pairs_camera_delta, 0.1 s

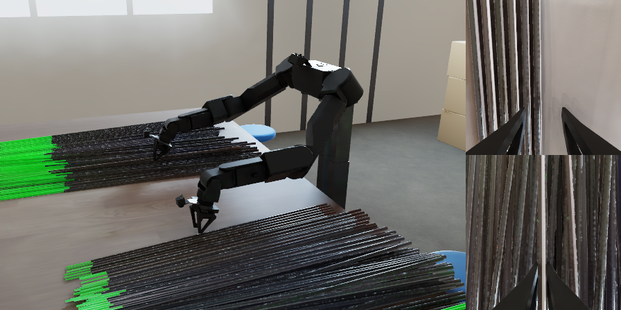R -361 14 2151, -47 87 14, -32 -31 90, 9. L -117 247 1576, -26 94 21, -44 -31 84, 41. Camera 805, 0 -94 -34

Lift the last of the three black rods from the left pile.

R: position x=+0 y=+0 z=+0 grip=-9 | L: position x=-2 y=-1 z=+1 rotation rx=-0.1 ry=+0.2 rz=+0.2 grip=-1
